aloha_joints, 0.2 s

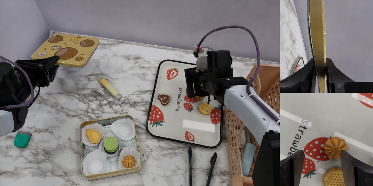R joints 17 129 102 -20 -4 -5, 539 -121 62, 61 28 -74, 41 -91 0, 57. L joints 15 94 45 38 15 -88, 471 358 190, 98 1 -20, 20 1 98, 12. Camera 49 -7 752, 53 10 -84, 19 -98 0
[0.270, 1.638, 0.782, 0.659, 0.258, -1.541, 0.14, 0.305, 2.258, 1.778, -0.352, -0.071, -0.095, 0.67]

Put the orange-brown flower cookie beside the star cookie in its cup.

[0.270, 1.638, 0.782, 0.659, 0.258, -1.541, 0.00, 0.292, 2.271, 1.796, -0.351, -0.009, -0.027, 0.67]
